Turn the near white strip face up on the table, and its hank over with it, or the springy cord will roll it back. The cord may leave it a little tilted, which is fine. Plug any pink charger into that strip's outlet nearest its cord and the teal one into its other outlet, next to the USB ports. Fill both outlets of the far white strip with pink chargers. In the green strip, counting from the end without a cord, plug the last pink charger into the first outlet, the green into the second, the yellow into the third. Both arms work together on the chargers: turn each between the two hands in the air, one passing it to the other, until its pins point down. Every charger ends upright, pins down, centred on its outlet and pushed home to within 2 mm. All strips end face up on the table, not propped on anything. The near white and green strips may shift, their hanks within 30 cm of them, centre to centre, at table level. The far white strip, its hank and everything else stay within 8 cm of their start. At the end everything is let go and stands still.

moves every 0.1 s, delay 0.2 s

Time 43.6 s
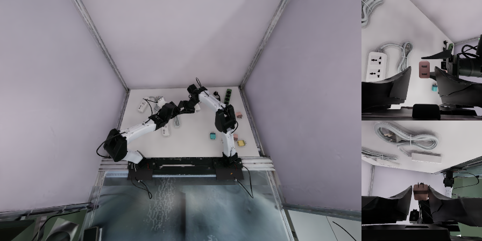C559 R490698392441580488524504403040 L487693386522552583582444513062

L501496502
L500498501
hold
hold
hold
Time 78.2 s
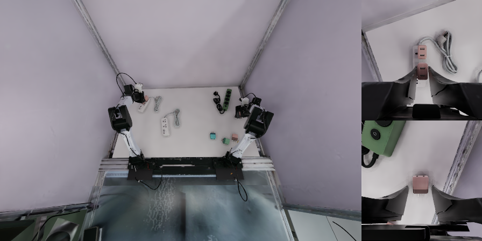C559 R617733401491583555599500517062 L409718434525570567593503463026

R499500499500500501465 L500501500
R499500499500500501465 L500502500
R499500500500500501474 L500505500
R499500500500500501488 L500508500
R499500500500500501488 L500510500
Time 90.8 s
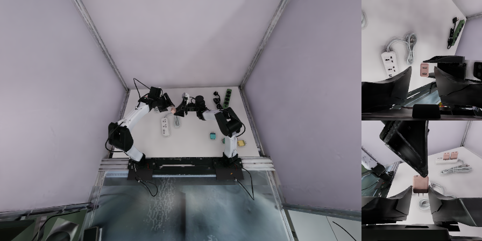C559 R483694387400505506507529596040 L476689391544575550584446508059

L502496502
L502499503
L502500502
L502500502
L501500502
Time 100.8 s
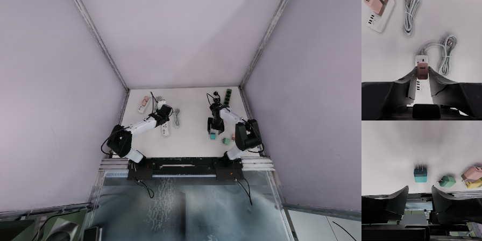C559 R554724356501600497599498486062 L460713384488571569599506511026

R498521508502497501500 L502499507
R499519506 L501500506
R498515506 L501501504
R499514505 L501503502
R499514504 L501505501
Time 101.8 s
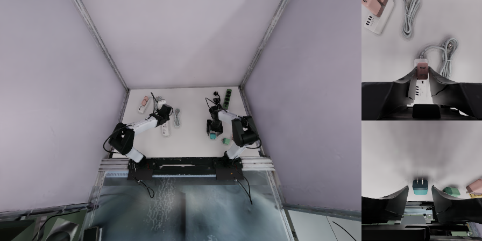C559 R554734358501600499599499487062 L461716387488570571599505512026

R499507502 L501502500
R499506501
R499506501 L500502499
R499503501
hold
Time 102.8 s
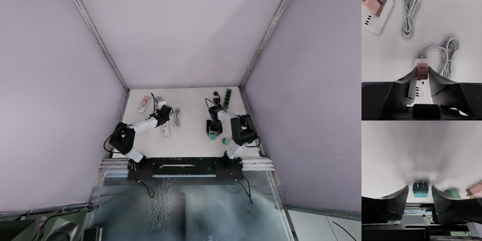C559 R554735359501600499599499488062 L460717387488569571599505511026

hold
hold
R500500499500500499465 L501501500
R500500499500500499465 L501502500
R500500499499500500474 L501505500
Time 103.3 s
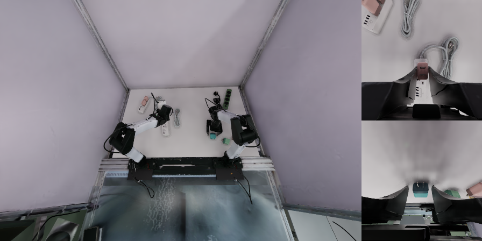C559 R554735359501600499599499488058 L461717387489570571599505511026

R500500499499500500488 L501507500
R500500499499500500488 L502509500
R500500499500500500488 L503510500
R500491499 L504510501
R500483499 L506510501
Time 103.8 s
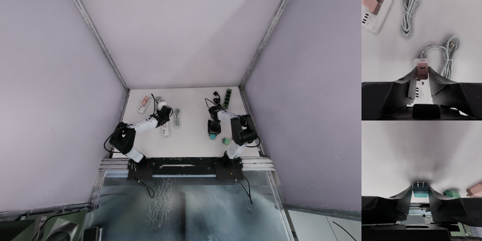C559 R554735359501600499599499488040 L460719387489570571599505511026

R500466499 L507509501
R499450502 L508509500
R487442511502506504490 L507508500
R476441516502511508490 L505508499
R455453522497521515490 L504506498
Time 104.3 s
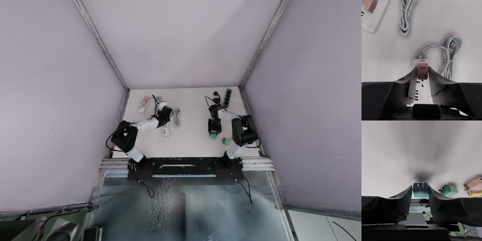C559 R554729359501600497599498488040 L461722388489570571599504511026

R438463527492530521490 L504505497
R423470531486536525490 L504504497
R416472534483539527490 L503503497
R414466534480540528490 L503503497
R413461534477541529490 L503503497
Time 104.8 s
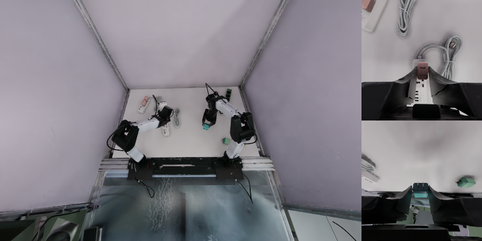C559 R537715372483598497592515464040 L462723389489570571599504511026

R413458532472540528490 L503503497
R414457530468539528490 L501502498
R418457526464536526490
R424456522461533525490
R438459517464527521490
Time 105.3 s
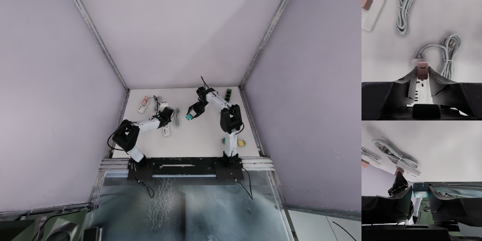C559 R508706387451586488560523424041 L463723388489570571599504511026

R450463512467522518490
R469470505476515513490
R482475501485509509490
R491480499491505507490
R493482499495503505490
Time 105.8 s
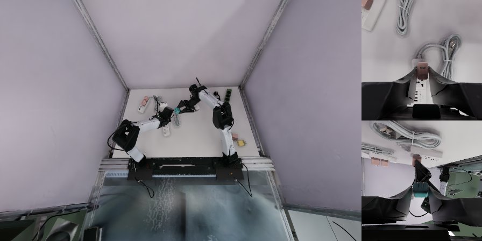C559 R490700394432570478533503406041 L463723388489569571599504512026

R494483500497502505490
R495484499498501505490
R496486499499500505490
R497490499499500503490
R498493499
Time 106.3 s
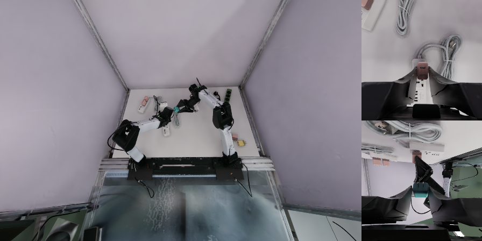C559 R488697395429566476530498405041 L463723388489569571599504512026

R499495499
hold
hold
hold
hold
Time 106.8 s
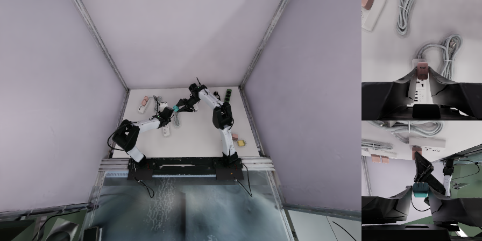C559 R488695394427564476530498405041 L463723388488569571599504512026

hold
L498507496498501500490
L497513492496501501490
L496517489495501502490
L495522485493501503490
L493526482492501503490
L492530479491501503490
L490534476489502503490
L489537473488502504490
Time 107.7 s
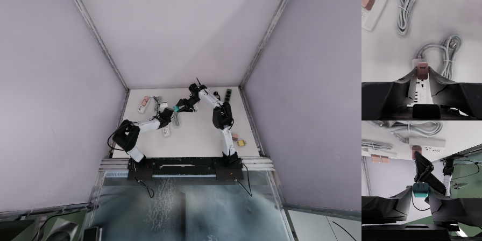C559 R487695394427564476530498405041 L463724388488568572599504512026

L490535474487502504490
L490537473485502505490
L490538473483503506490
L489540472481503507490
L489541472479503507490
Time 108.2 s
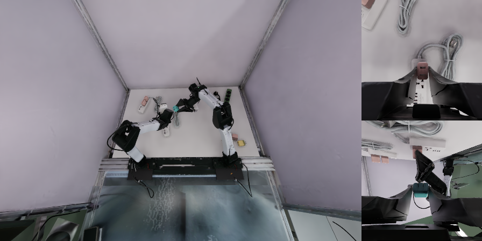C559 R488695394427564476530498405041 L462725387488567574599503513026

L489542471480503507490
L488543470480503507490
L488544468481503507490
L487545467481503507490
L487545467481503507490
L486546466481503507490
L485548465481503507490
L485549464480503507490
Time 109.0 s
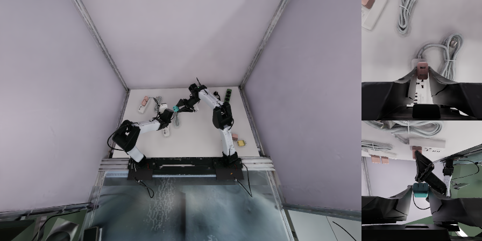C559 R488696394428565476530497405041 L462725387488567573599504513026

L500500500500500500490
hold
L500501498
L500502498
L500502498
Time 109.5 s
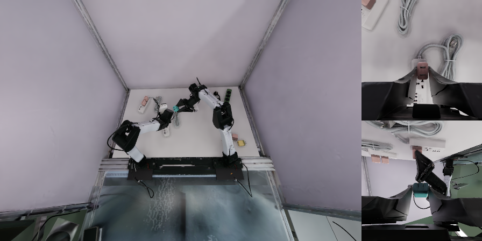C559 R488695394428565476530498405041 L462725387488566574599504513026

L500502498
L500502498
L500502498
L500502498
L500502498
L500502498
L500502498
L500499498
L500495498
L500489498498501500534
L500484498498501500534
L501472498499501500529
L505457502502501497500
L507440505505500495500
L507432503505500494500
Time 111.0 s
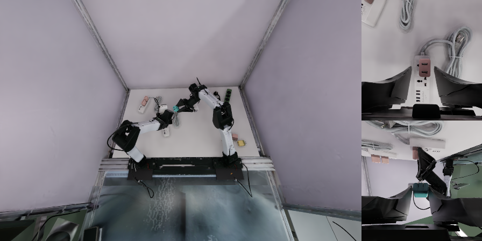C559 R488695394428565476530498405041 L460726384484570570599509513059

L503425503506498488500
L498423503506497481500
L498422503509494470500
L500420504510493461500
L524436504511493455500
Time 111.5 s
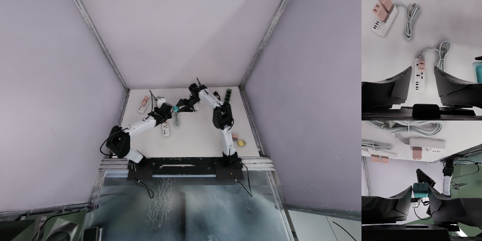C559 R488695394428565476530498405041 L462704386490567574599500514059

L548450504511494452500
L560467502509497457500
L561473503508498461500
L543478504506499472500
L525484506504499481500
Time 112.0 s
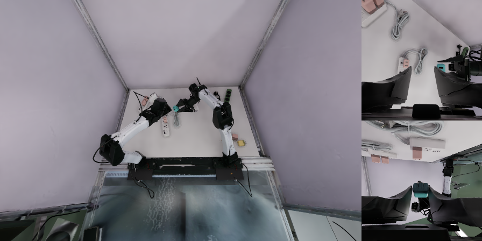C559 R488695394428565476530498405041 L471688386509560580588457522059

L513488506503499488500
L510488505504500491500
L509489504503501493500
L508490504503502494500
L507491503503502495500
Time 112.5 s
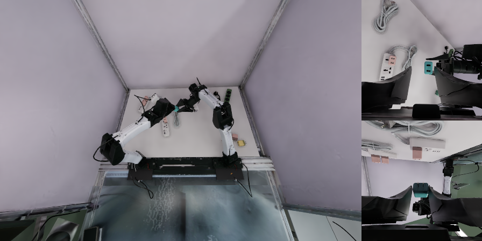C559 R488695394428565476530498405041 L478686387515556582579444524059

L505493502502502496500
L503495501
L501498500
hold
hold
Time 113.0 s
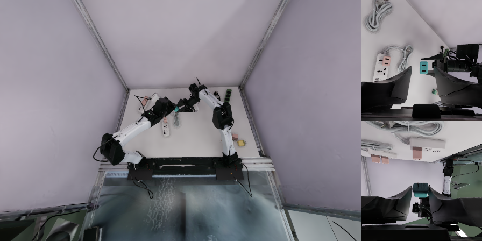C559 R488695394428565476530498405041 L480683388520553582576439521059

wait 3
L501503501
L504505503501499501500
L508510504
L511514506
L510515505
L508513505
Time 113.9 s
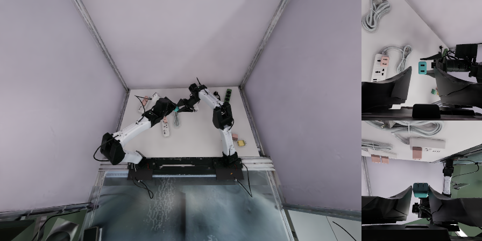C559 R488695394428565476530498405041 L481684388521552583576438520059

L505509505
L504508505
L504509505
L504510505
L504510504
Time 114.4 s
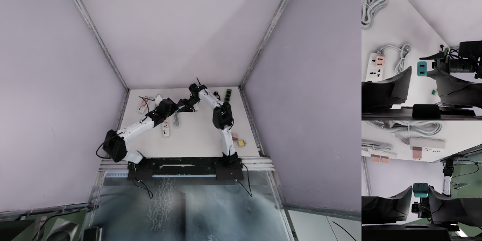C559 R488695394428565476530498405041 L485688389521553582576438519059

L503508504
L501506503
L499504502
L499504502
L499504502
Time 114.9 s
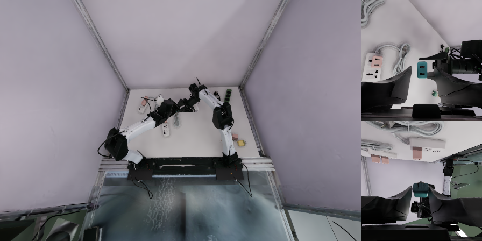C559 R488695394428565476530498405041 L486690390521552582576438519059

L499504501
L499503501
L499502500
hold
hold
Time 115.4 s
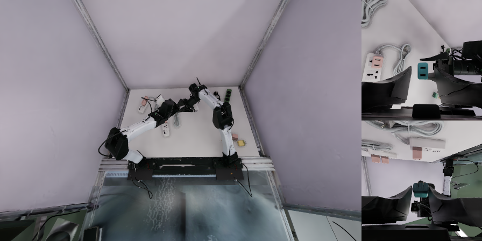C559 R488695394428565476530498405041 L486691390519552583577439521059

hold
L500500500500501500460
L500500500500501500460
L500500500500501500463
L499501500500501501485
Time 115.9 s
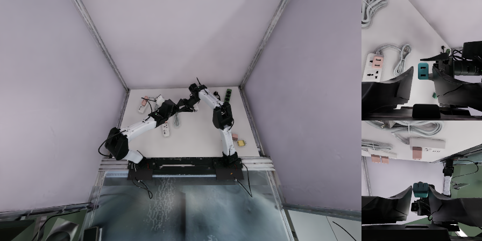C559 R488695394428565476530498405041 L486690390519552583576439521037

L499501500500501501485
L499501500500501501485
R500500500500500500523
R500500500500500500523
R500500500500500500520
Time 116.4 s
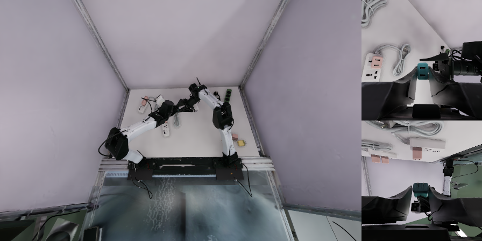C559 R488695394428565476530498405041 L486690390519552583576439521026

L501498499
L502498499
L502497500
L501498500
R505495502 L501497500
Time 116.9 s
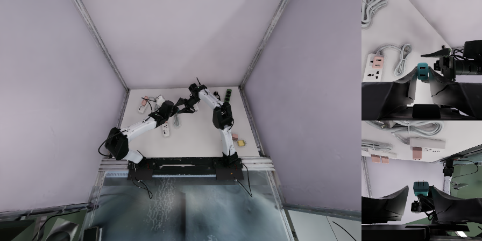C559 R488695394428565476530498405062 L486691390519552583577440520026

R510491503 L501497500
R520482506 L501497500
R529475509 L500498501
R545480513506499498500 L495505493498500505490
R557492512509497496500 L491511486496501511490
R571513507515493491500 L481522472493503522490
R580521504522490487500 L472530461492504531490
